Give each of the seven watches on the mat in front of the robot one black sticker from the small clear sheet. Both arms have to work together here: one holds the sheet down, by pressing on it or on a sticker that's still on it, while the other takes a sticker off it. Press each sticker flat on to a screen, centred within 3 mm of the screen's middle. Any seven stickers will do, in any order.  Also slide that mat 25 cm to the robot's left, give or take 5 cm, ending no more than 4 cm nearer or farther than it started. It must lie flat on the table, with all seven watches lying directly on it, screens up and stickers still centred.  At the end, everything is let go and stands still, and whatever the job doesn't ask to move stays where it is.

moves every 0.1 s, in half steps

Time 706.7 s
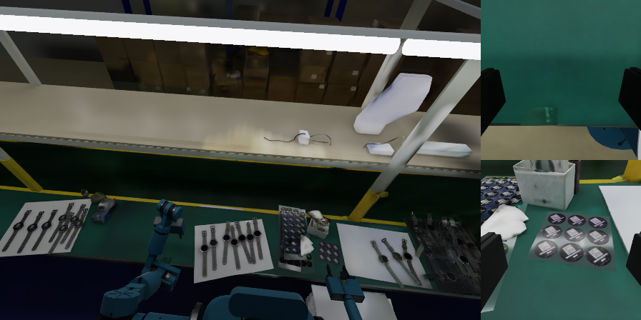C545 R628792359506535593600502493072e622776214 L418792395499600503600501494072e409767340

R501504510494496499468 L514496505502504498500
R498506520490492499468 L527494508506510497500
R500506540482486496481 L554488517512518495500
R503512556471480492495e688494624 L576482523513526493500
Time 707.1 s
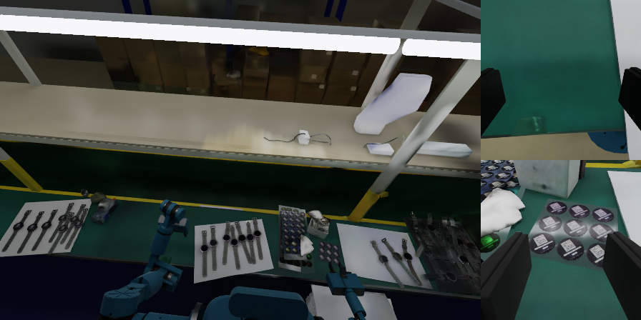C545 R629796365500548588600500500043e639777226 L427790398503600508599498484072e412767340

R508510570467474489500e709468666 L593476530517532490500
R513512577463470485500 L605472535521536488500
R510508571461472487500 L609474535521538486500
R509506561461472489500e603416670 L609472535521538486500
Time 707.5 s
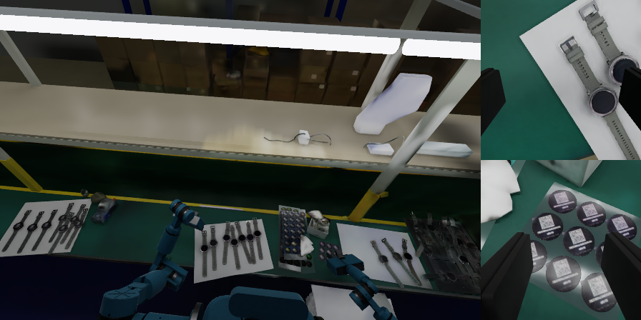C545 R630800379488573567597495522041e672767263 L450783407518596522590493457072e418765343

R508504547463472489500e584406651 L609472535521538488500
R513502537463474487500 L607474535523538488500
R503504530469478493500 L607474535523536488500
R500504522475482494500e514442585 L607474533521536488500
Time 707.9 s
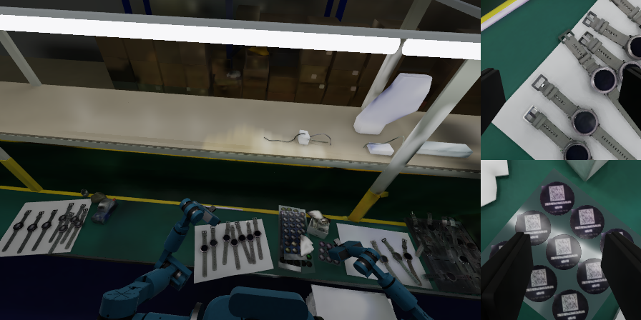C545 R633802385484589543591497541041e683751290 L474776415535588531573495432072e423763346

R497512514477484494500e521428574 L597476528517532490500
R503516516481486494500 L582480525515528493500
R499524508490492497500 L558486517512520495500
R502526504 L537492511506512495500
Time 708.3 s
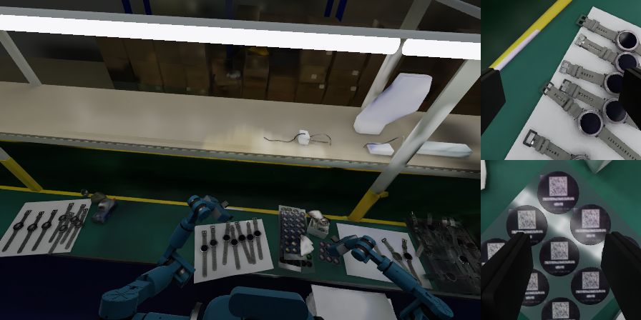C545 R634805388484594531587499548041e687738301 L491771421546582533559499419072e427760348

R496524498e507478509 L518500504502506498500
R494516497e507474511 L502504498e484498505
R498506498 L500504498e482498504
R494504499 L496506498
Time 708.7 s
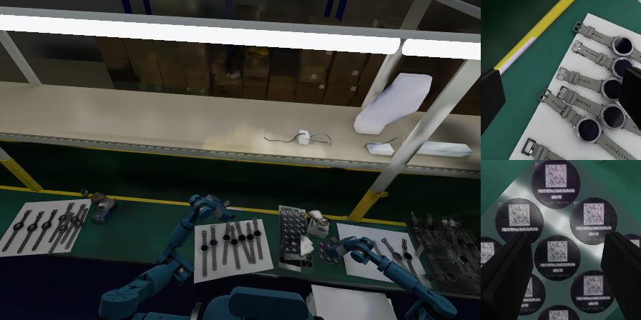C545 R634808388484594531587498549041e688735302 L492771421548582533558499418072e426759349

R494502499 L498506498
R494502497 L500504498
R492504497
R494504499
R496502498
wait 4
L500502502e500500500
L501502506e502498502
L503504514500504500500e504494504
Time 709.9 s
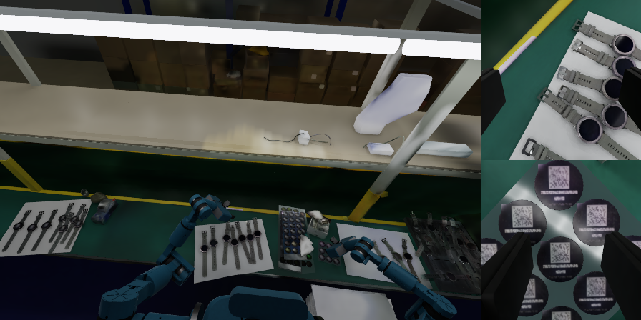C545 R634808388484594531587499549041e688734302 L492772422547582532557499418072e426758350

L506506524500506498500e505490508
L507508532500506496500e507488509
L507510536499508494500e509484511
L507510539497508494500e511482513
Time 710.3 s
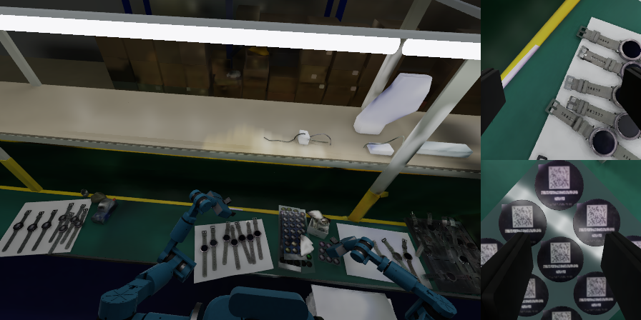C545 R634808388484594531587499549041e688735302 L494774429552581529552497415072e427756352

L510510543497510492500e514476517
L514510545499510488500e516476517
L514512547499510486500e515476515
L518512545499510484500e518472517
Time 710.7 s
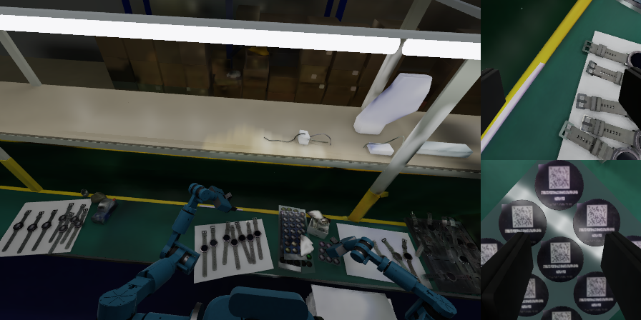C545 R634808388484594531587499549041e688735302 L497777438561576523544492410072e430750355

L522512544500508482500e520470516
L528512542502508480500e520468516
L533510535502508478500e520466518
L537510531502508478500e522462518
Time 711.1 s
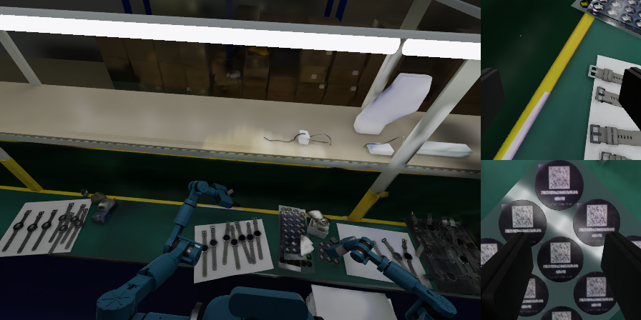C545 R634808388484594531587499549041e688735302 L503780447574564520536488407072e435744359

L542510526502506476500e524460518
L550506522504502474500e523462516
L555510511504502476500e523464512
L563506505504502476500e523458514
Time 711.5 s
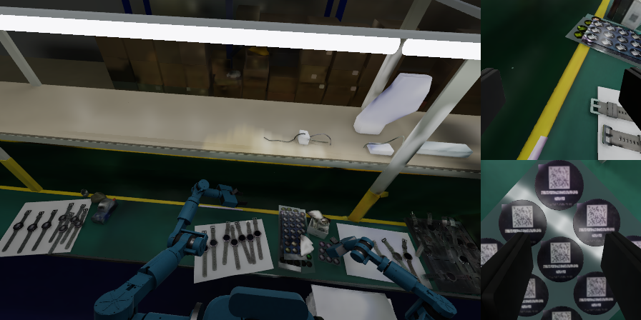C545 R634808388484594531587499549041e688735302 L515782451586548520530485406072e440735362

L568502496502500476500e523458512
L573502486502498478500e525460510
L578502475502498480500e529464506
L587494464500498478500e519464508
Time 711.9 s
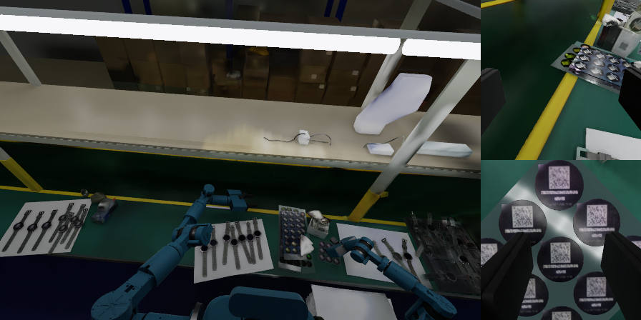C545 R634808388484594531587499549041e688735302 L531782447592532522529482406072e446726364

L587492458500498482500e515466509
L584498448499500488500e518466504
L587488440497500488500e520468504
L584490432499502490500e520466502
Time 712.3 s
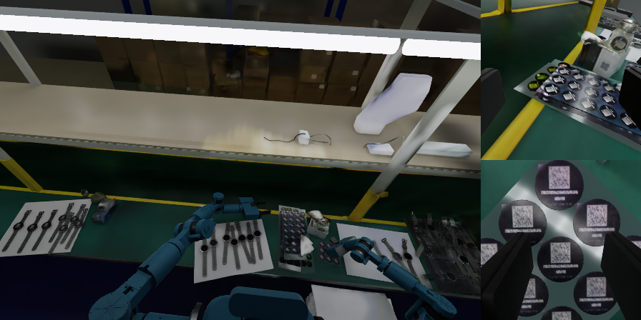C545 R634808388484594531587499549041e688735302 L550781436595523523527479406072e450719365

L582484429499504490500e522472500
L576488425497504494500e518470500
L570486426e514470501
L562482428498504498500e514472501
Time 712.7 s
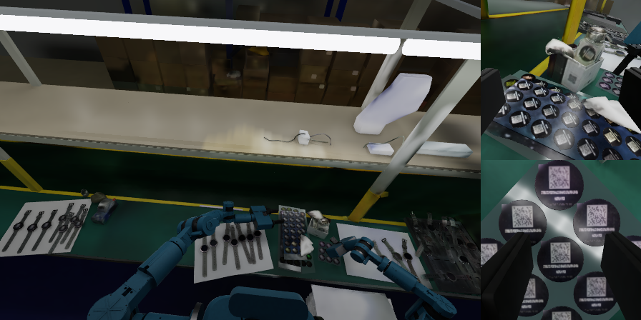C545 R634808388484594531587499549041e688735302 L566778419596519520524478406072e454713365

L552482433498506496500e514480499
L545486442e512484497
L534488453498504500500e508486499
L525490464e506490499
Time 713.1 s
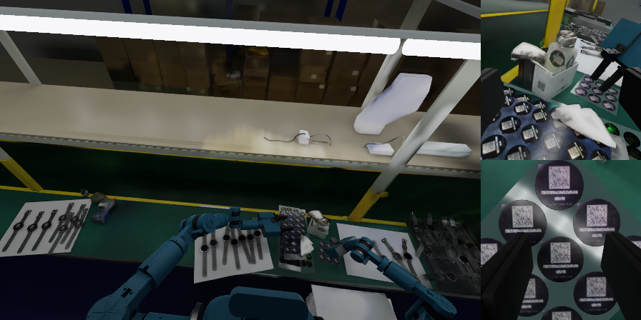C545 R634808388484594531587499549041e688735302 L575775408597519517521476405072e456709365

L514494481e504494500
L505498493e502498500
L500500498
hold
